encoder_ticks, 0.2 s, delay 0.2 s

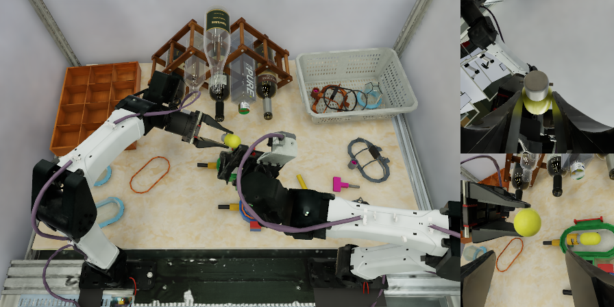R joints 76 65 53 -10 60 50, 217 -30 275, 95 23 -21, 9 -85 -51, 74. L joints -24 96 80 -42 59 -91, 277 4 257, -10 -89 -44, 79 -34 51, 32. Camera -153 -37 957, 48 4 -87, 0 -100 -4
2913,2787,2650,1939,2732,2612,74,1773,3143,2958,1576,2717,1008,32

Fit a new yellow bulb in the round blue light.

2849,2812,2662,1988,2659,2569,75,1773,3143,2958,1576,2717,1008,0
